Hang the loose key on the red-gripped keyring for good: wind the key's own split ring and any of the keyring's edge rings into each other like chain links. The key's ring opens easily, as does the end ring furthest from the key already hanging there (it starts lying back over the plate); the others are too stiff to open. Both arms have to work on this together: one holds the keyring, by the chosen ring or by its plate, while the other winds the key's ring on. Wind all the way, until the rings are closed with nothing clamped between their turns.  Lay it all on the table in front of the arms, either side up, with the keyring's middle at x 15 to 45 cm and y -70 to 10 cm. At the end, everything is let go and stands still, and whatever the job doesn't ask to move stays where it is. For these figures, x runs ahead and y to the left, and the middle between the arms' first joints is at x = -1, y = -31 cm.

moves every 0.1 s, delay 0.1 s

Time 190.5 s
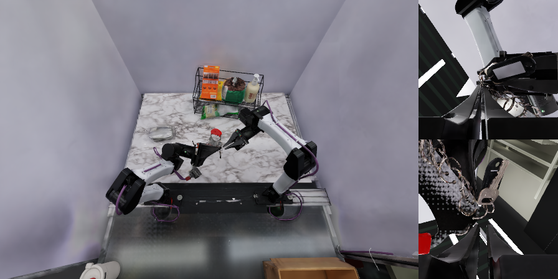C560 R519653326418519447556522420008 L513654324593482468532582548002

R505498499 L498490500504499497499
R503500498498500497500 L500493500503499498499
R502502498497500496500 L501496501
R502503498496500496500
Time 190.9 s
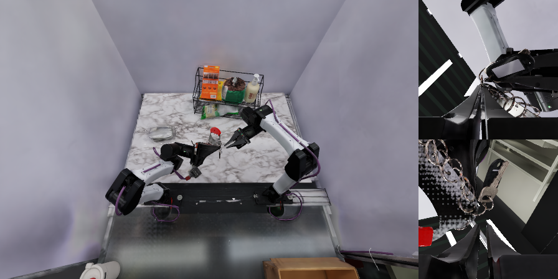C560 R520651326417519448555525420008 L513651323593481468534579551002

R501503498496500496500 L501501502
R501502498496500496500 L501502502
R501502498496500497500 L501502502
R501501498496500497500 L501502502
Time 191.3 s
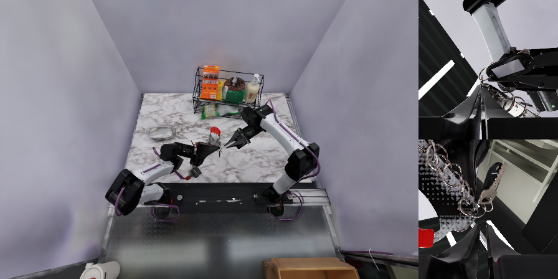C560 R520652326417520448555525421008 L513651323593481468534579551002

R501501498496500497500 L501501501
R501501498496500497500
R501500498496500498500
R501500498496500498500
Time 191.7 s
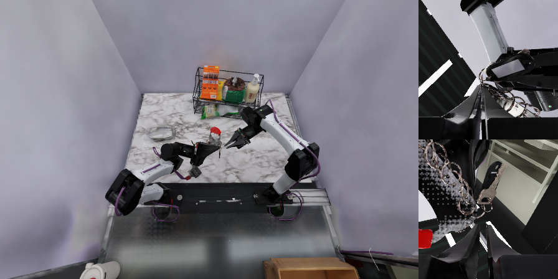C560 R520652326417521448556525421008 L513652324593482468533580551002

R501500498496500498500
R501500498496500498500
R501500498496500498500
R501500498496500498500
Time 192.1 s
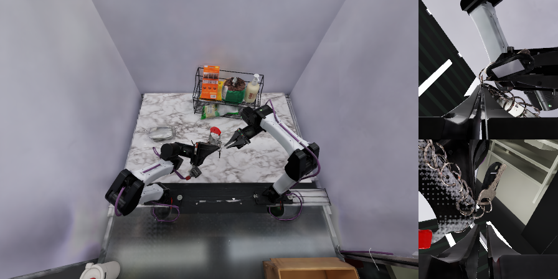C560 R520652326417521448556525421008 L513651324593481468533579551002

R501500498496500498500
R506509507502502498500 L499510501496495503499
R511518516509505497500 L499521502492489507499
R516526525515507496500 L498532503489484511499
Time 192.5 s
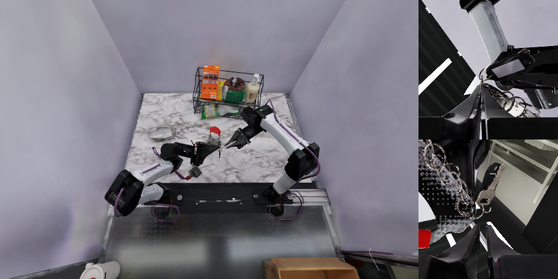C560 R522653328416522450554524419008 L512651324594481472531580552002

R518532528520508496500 L500545505485481514499
R518533529525507497500 L503557512481480517499
R518535532530506498500 L504566517479479519499
R518535537535505499500 L503568518478479519499
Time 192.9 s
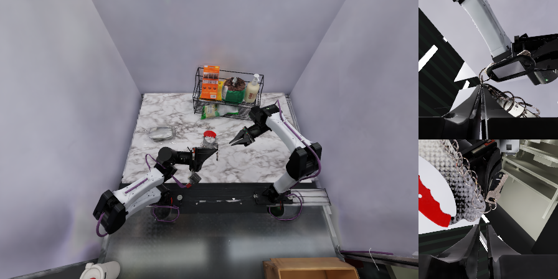C560 R529661335414532460548523415008 L511656322598486490517586548002

R518537542539505499500 L500565517479479519499
R519538546542505498500 L498563515480479517499
R521538548544505497500 L496559514481479516499
R514529541539503498500 L497547511486485512499
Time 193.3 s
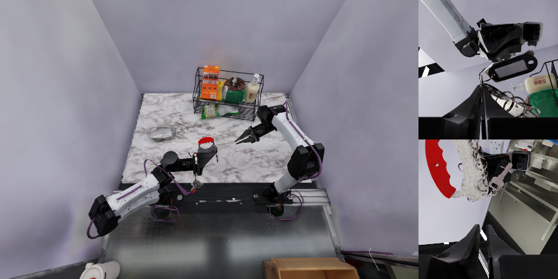C560 R536669342414543472544532416008 L510670325599500511496594534002

R515528543539502497500 L496545511485485511499
R517529546540503495500 L495545511484485510499
R514525542537502497500 L496538507486488507499
R509520537533501498500 L496539506485488506499
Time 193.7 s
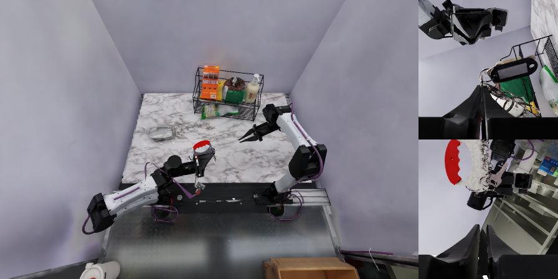C560 R542675348416552482542541419008 L509680328596512526482596522002

R501511530529498500500 L494539510484486506499
R498508527526498501500 L493543512481485507499
R497506526525498501500 L493547514479484507499
R497506526524498502500 L492549516478483507499
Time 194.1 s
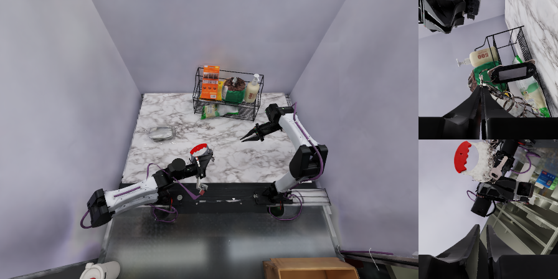C560 R544677349417554485543544421008 L507688331591521536475596508002

R497505525523498502500 L492548516478483507499
R497504524521499502500 L491547517478483506499
R497504522518499502500 L490545518479483505499
R497503519515500502500 L489542520480483504499
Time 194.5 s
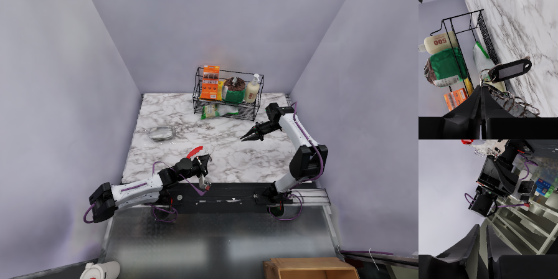C560 R544678351417555489544551426008 L504704337578541547464591482002

R498502516513500502500 L488539523480483504499
R498501514510500501500 L493523517486488500499
R498500511508500501500 L495518519487490499499
R499499509506500501500 L496516521488490499499
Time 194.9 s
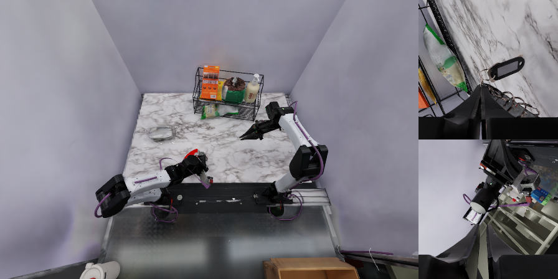C560 R543679354417555492544556430008 L498716344565555552460583462002

R499499506505500501500 L496518521488491499499
R499499504 L496521520487493500499
R499499502 L498519516488495498499
L500515516489496497499
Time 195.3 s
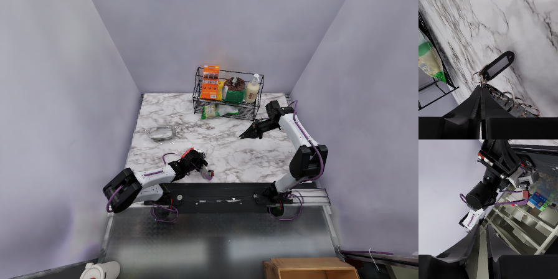C560 R543679356416555495543560432008 L493723352554565554460576448002

L502515513490498497499
L505511507492500496499
L506508505493501496499
L507506504494501496499
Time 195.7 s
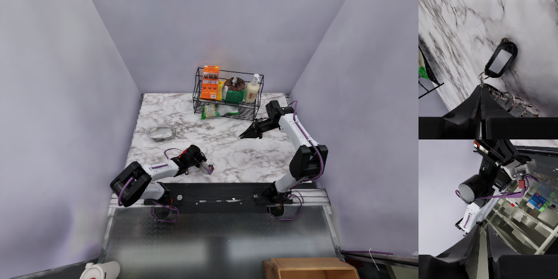C560 R543679356416555495543560433008 L490727356549570553461571442002

L507506504494501496499
L507506501494502496499
L506507500494502497499
L506508500494502497499
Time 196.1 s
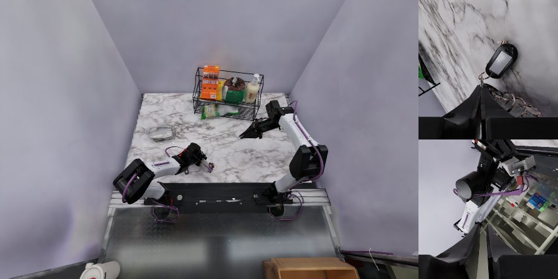C560 R543679356416555495543560433008 L490728358547571552462570440002

L505509502493502497499
L505510502493502497499
L506507500494502497499
L508505497496503497499
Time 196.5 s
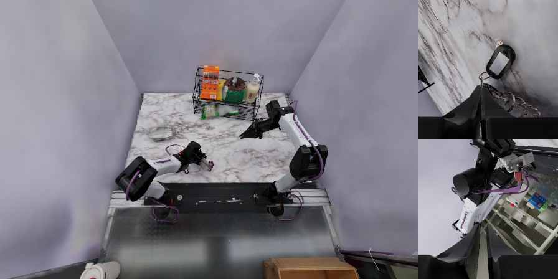C560 R543679356416555495543560433008 L489730360545573551462567437002

L509504496496504496499
L508503496496504496499
L508503496496504496499
L508503496496503496499
L507503496497503496499
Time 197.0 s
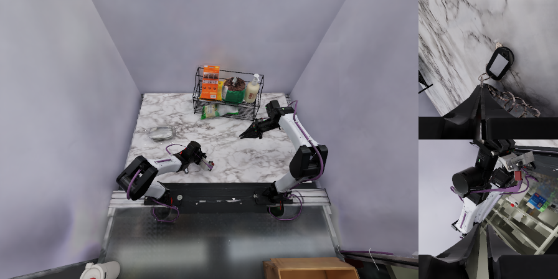C560 R543679356416555495543560433008 L490731359547573549462567436002

L506502497498502497499
L504501498
L502500500
hold
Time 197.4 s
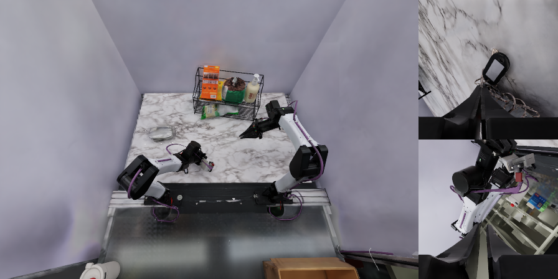C560 R543679356416555495543560433008 L491731358549574546462566435002

hold
hold
hold
hold
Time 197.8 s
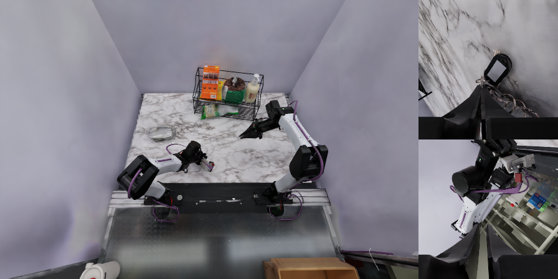C560 R543679356416555495543560433008 L491731359550573547463567436002

hold
L498501499
L498502499
L498502499
L498502499500500501514
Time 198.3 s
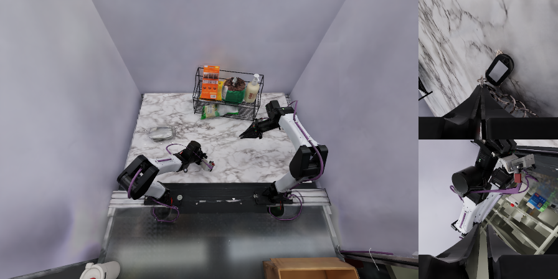C560 R543679356416555495543560433008 L492731359550573547463567436002

L498502499500500501514
L498502499500500501513
L498502499
L498502498
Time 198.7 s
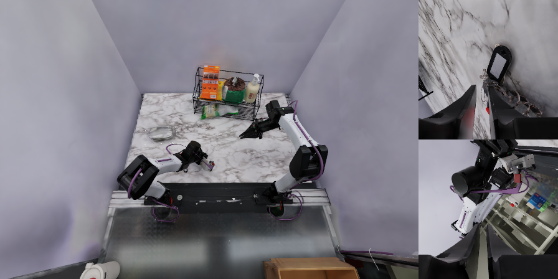C560 R543679356416555495543560433008 L492731359550572547463568436015

L498502498
L498502498
L498502498
L499502498
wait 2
L500494498
L501488498
L502481497
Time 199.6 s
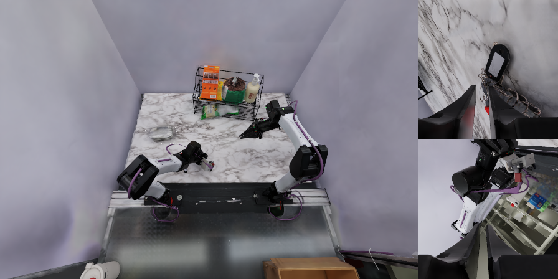C560 R543679356416554495543560433008 L491731358549573547463567435015

L504475498
L506477502
L506483502
L505491501
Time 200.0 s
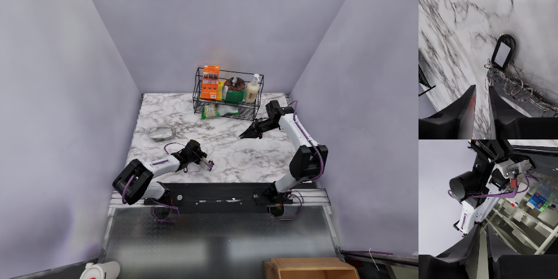C560 R543678356416554495543560433008 L490726358549573548463567436015

L505493500
L506491502
L507491502
L507490503
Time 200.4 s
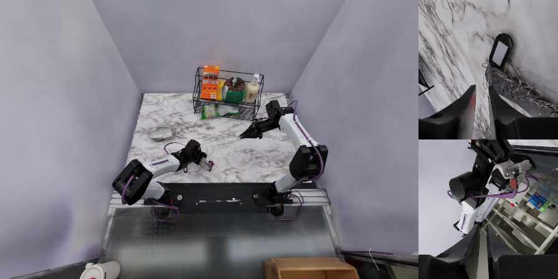C560 R543678356416554495543560433008 L490727358548574547462565435015

L506492503
L503495502
L501498501
hold
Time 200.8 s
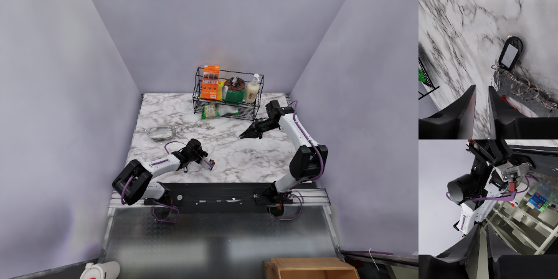C560 R543678356416554495543560433008 L491725358549573547463567436015

hold
L494483488
L489465476
L485450466
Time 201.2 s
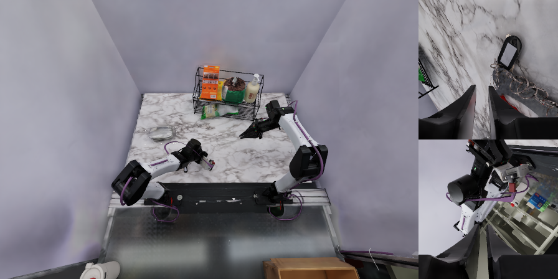C560 R543678356416554495543560433008 L491721356550573548463567436015

L482446462
L477457459495499504500
L472468457492498508500
L476489468492497509500
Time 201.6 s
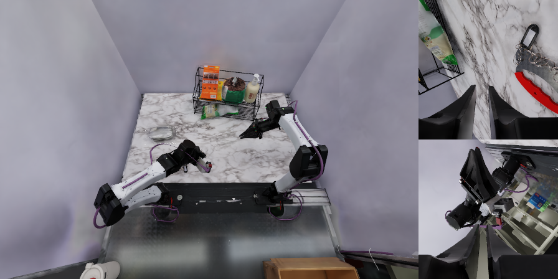C560 R543678356416554495543560433008 L489698346556566551467574441015

L481504481492497509500
L486517492493497509500
L490517498494498507500
L495511500497498504500
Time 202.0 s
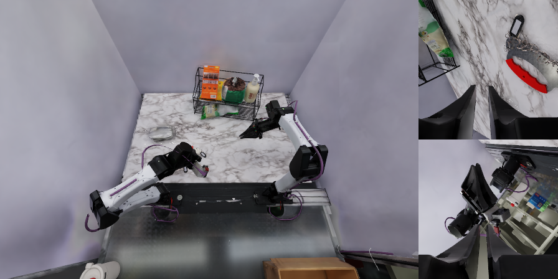C560 R543678356416554495543560433008 L485696341552571548464569437015

L497506501498499503500
L499505501
L499504501
hold
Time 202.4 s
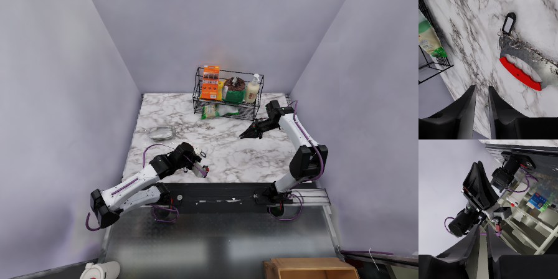C560 R543678356416554495543560433008 L484698340550573547462567436015

L500498501
L500498501
L500498501
hold
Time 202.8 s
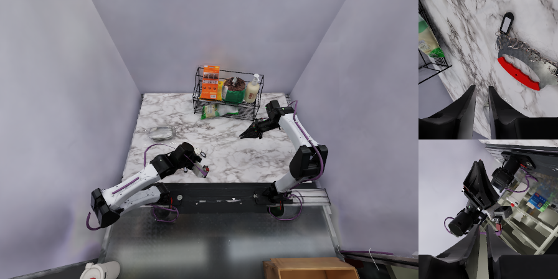C560 R543678356416554495543560433008 L484699340549573547462566436015

hold
hold
hold
hold
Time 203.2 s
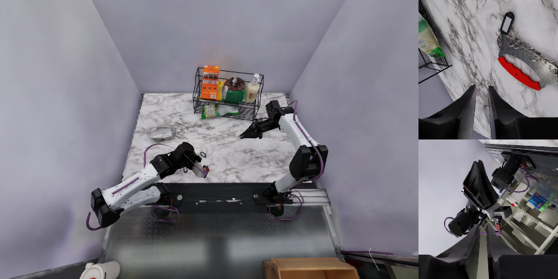C560 R543678356416554495543560433008 L484698341549573547462567436015

hold
hold
hold
hold
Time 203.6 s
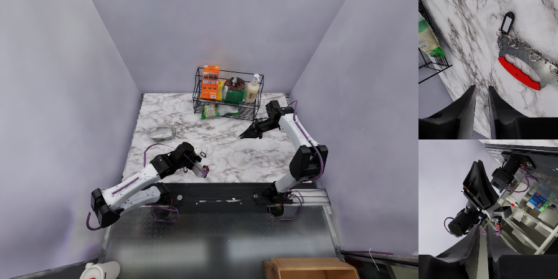C560 R543678356416554495543560433008 L484698341549573547462567436015

hold
hold
hold
hold
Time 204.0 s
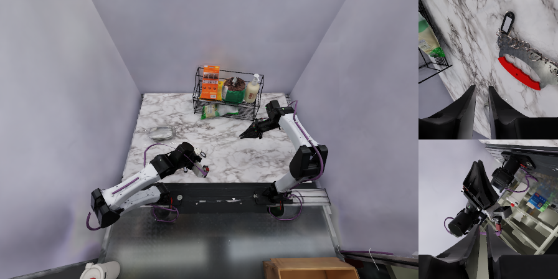C560 R543678356416554495543560433008 L484698341549573547462567436015

done
